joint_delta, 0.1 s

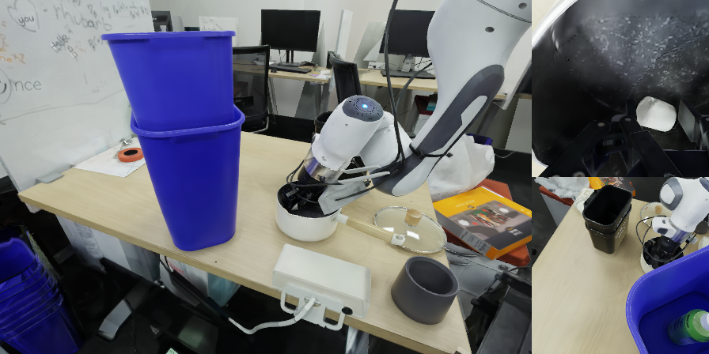R joints 5 40 -5 -116 -65 181 70, 644 85 25, 42 -2 -91, 6 100 0, 45. Camera 260 508 465, 66 -54 -53, -62 -78 2

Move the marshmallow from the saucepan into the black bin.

R525518472519487514523499
